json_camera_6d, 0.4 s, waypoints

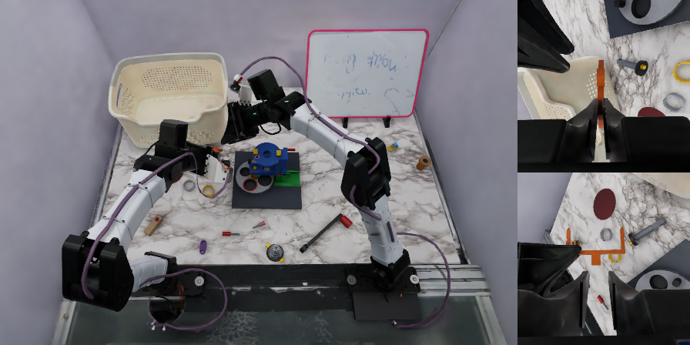R -91 -98 916, -82 20 54, 52 -14 84, 25. L -154 -58 912, 50 -14 86, -19 95 26, 8. Camera 940, 1 -49 -87
{"right": {"position": [-0.091, -0.098, 0.916], "rotation": [-0.246, -0.969, -0.014, 0.522, -0.145, 0.840], "gripper": 0.025}, "left": {"position": [-0.154, -0.058, 0.912], "rotation": [0.848, 0.291, -0.443, -0.189, 0.947, 0.259], "gripper": 0.008}}

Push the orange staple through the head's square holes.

{"right": {"position": [-0.081, -0.094, 0.905], "rotation": [-0.269, -0.963, -0.016, 0.510, -0.156, 0.846], "gripper": 0.027}, "left": {"position": [-0.153, -0.063, 0.909], "rotation": [0.848, 0.292, -0.443, -0.180, 0.944, 0.278], "gripper": 0.000}}
